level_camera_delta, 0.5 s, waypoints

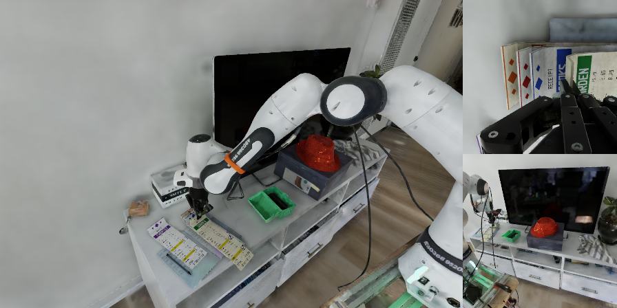R -94 680 622, -3 100 -3, 78 0 -63, 2. Camera 731, 3 53 85, 100 -5 0

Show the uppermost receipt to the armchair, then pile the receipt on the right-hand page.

R495513509504498496515
